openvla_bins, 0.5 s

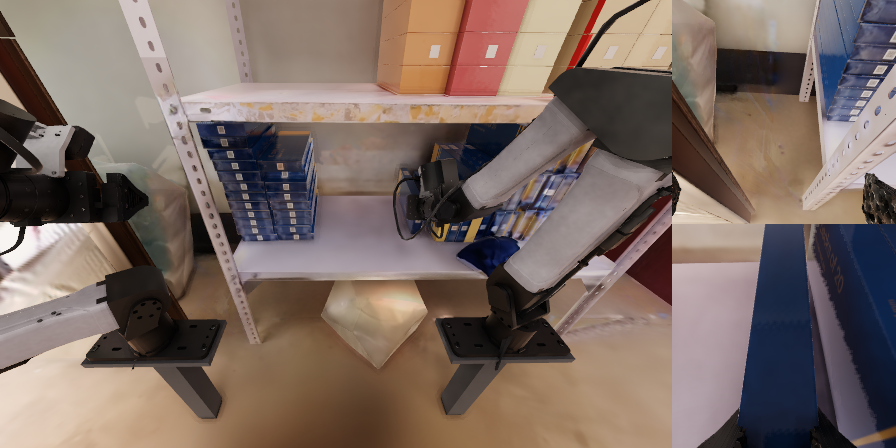R 237 -47 689, 4 -7 100, 100 2 -4, 20. L -364 -37 386, -1 -5 100, 100 -4 1, 94. Camera 426, 0 -82 -57

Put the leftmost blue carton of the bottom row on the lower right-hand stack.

128 117 120 133 128 128 0 128 128 128 128 128 128 255
